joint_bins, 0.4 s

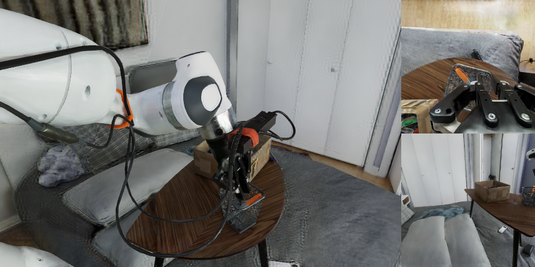R joints 7 -30 -11 -143 -28 119 -75, 418 -111 151, 9 -34 -94, -99 6 -11, 22. Camera -56 -337 581, 72 53 -46, 58 -81 -3

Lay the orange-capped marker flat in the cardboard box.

136 133 124 130 125 134 98 63
